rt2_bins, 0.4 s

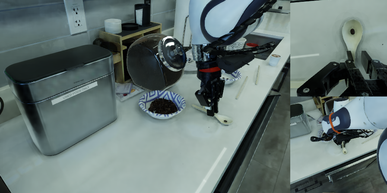R 423 156 25, -28 -6 -96, -29 96 2, 22. Camera 74 581 405, 74 -39 -54, -46 -89 0

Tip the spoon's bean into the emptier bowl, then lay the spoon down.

0 128 128 128 127 128 128 189
